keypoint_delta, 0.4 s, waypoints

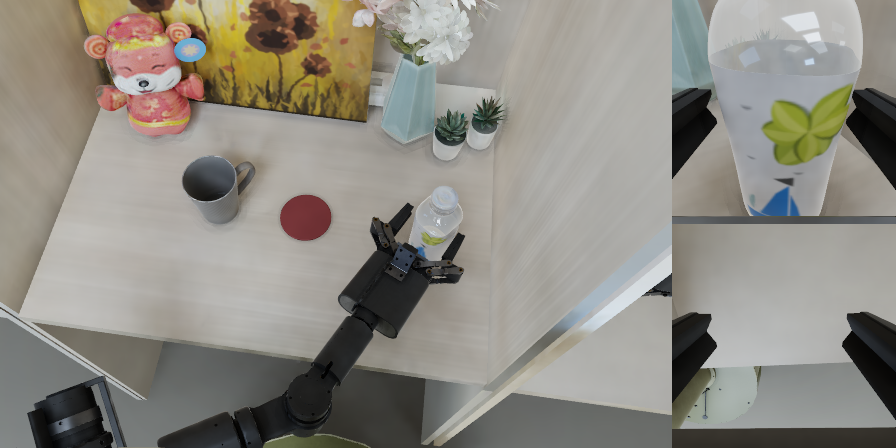R 433 808 272, 0 100 0, 98 0 -18, 78. L 155 839 422, 56 15 82, 83 -1 -56, 78. Camera 933, 0 90 45, 100 0 0

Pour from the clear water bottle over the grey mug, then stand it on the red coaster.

R498501499 L504498507496503502505500496
